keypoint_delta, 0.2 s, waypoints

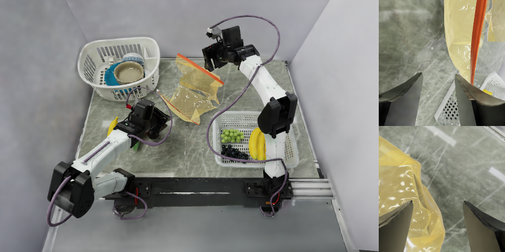R 105 699 698, -46 62 63, 81 -1 59, 62. L -97 797 446, 29 69 66, 54 -69 48, 42. Camera 923, 1 88 47, 100 -1 0

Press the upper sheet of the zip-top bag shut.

R479486482488508463476508489 L511516524497482513499494511
